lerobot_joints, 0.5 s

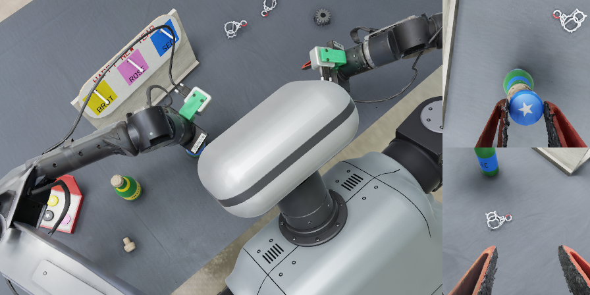R joints 14 80 -24 -36 -30 14, 245 -273 196, 42 57 -71, 81 -59 1, 47. L joints -37 157 -50 16 74 -33, 328 9 191, 8 -35 -93, -97 -25 1, 27. Camera 90 121 1064, 18 -15 -97, -64 -76 0
{"right_j1.pos": 13.7, "right_j2.pos": 80.2, "right_j3.pos": -23.5, "right_j4.pos": -36.1, "right_j5.pos": -30.4, "right_j6.pos": 14.2, "right_grip.pos": 56, "left_j1.pos": -37.2, "left_j2.pos": 156.7, "left_j3.pos": -49.7, "left_j4.pos": 16.5, "left_j5.pos": 73.6, "left_j6.pos": -32.8, "left_grip.pos": 32}

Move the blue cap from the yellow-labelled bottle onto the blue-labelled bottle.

{"right_j1.pos": 13.7, "right_j2.pos": 80.2, "right_j3.pos": -23.5, "right_j4.pos": -36.1, "right_j5.pos": -30.4, "right_j6.pos": 14.2, "right_grip.pos": 57, "left_j1.pos": -36.7, "left_j2.pos": 156.7, "left_j3.pos": -50.0, "left_j4.pos": 17.6, "left_j5.pos": 73.7, "left_j6.pos": -32.8, "left_grip.pos": 0}
